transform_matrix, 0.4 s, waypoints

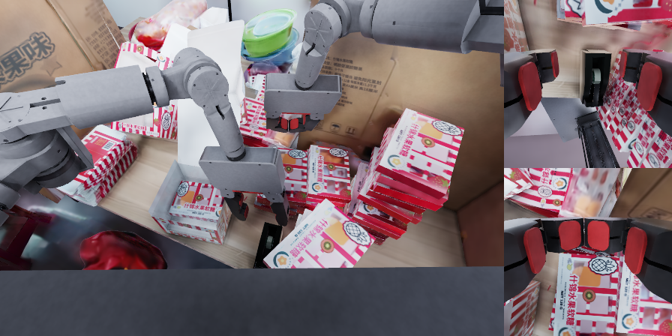R 720 -122 206, 40 -3 -92, -8 -100 -1, 1. L 437 -26 128, -5 -22 -97, -27 -94 22, 106. Base. Head 0 54. Camera 137 0 801, 58 1 -82, -1 -100 -1
right matrix: 0.914 -0.077 0.398 0.720 -0.073 -0.997 -0.026 -0.122 0.399 -0.005 -0.917 0.206; gripper: 0.001
left matrix: 0.960 -0.275 -0.053 0.437 -0.280 -0.935 -0.218 -0.026 0.010 0.224 -0.975 0.128; gripper: 0.106
base: 0.000 0.000 0.000
head: 0.000 0.949

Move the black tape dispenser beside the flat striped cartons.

right matrix: 0.914 -0.077 0.398 0.720 -0.072 -0.997 -0.027 -0.122 0.399 -0.004 -0.917 0.206; gripper: 0.000
left matrix: 0.973 -0.228 -0.040 0.430 -0.231 -0.950 -0.212 -0.048 0.010 0.215 -0.977 0.041
head: 0.000 0.947
